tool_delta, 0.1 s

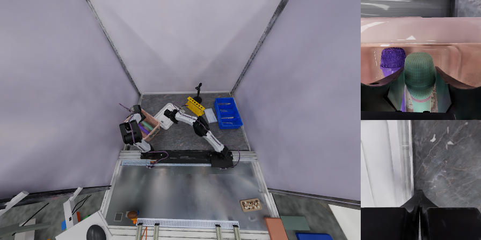R -78 927 514, 18 85 50, 77 20 -60, 0. L -442 893 506, -48 79 37, 63 2 77, 45. Camera 955, -3 87 49, 100 4 0

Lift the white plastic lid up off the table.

R501500498500500501500 L500500500500500500455
